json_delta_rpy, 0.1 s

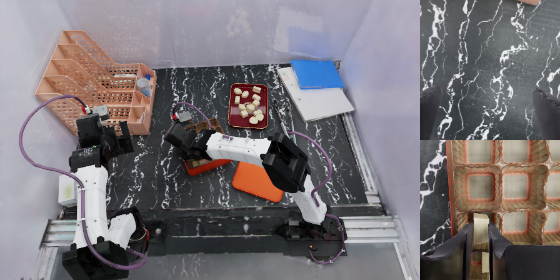R 281 125 69, 61 23 -76, 35 -94 0, 15. L 241 365 177, 68 17 -71, 24 -97 0, 92. Camera -195 21 954, 51 2 -86, -1 -100 -3

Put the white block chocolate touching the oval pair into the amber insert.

{"right": {"grip": 0.09}}
